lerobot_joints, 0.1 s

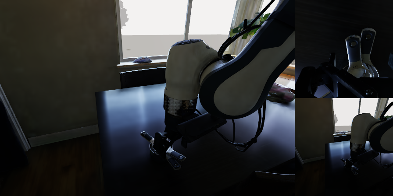R joints 8 29 20 -126 -22 153 41, 474 270 72, 0 0 -100, -7 100 0, 88. Camera 208 516 444, 79 -43 -44, -47 -88 1
{"j1.pos": 8.0, "j2.pos": 29.3, "j3.pos": 19.7, "j4.pos": -126.4, "j5.pos": -22.1, "j6.pos": 153.3, "j7.pos": 40.6, "grip.pos": 100}

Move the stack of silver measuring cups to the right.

{"j1.pos": 9.7, "j2.pos": 33.0, "j3.pos": 17.7, "j4.pos": -124.6, "j5.pos": -23.8, "j6.pos": 155.3, "j7.pos": 42.0, "grip.pos": 100}
